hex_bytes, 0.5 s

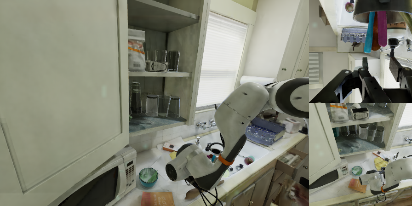R 341 514 650, 74 26 62, -64 0 76, 36. Camera 688, 1 27 96, 100 -5 0

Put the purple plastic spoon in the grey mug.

66267665B800800800934
